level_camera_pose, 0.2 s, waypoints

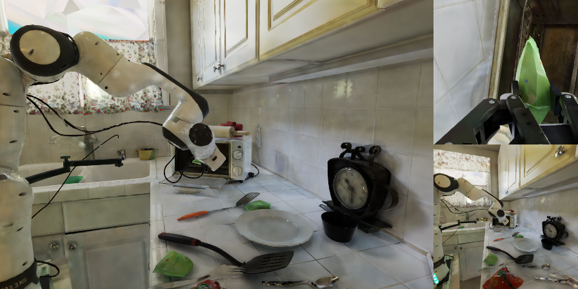R -57 219 1020, -3 42 91, -2 -91 42, 33. Camera 350, 0 15 99, 100 2 0
R486555505497542591498409542033

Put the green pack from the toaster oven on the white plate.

R491551492503543590502410543033
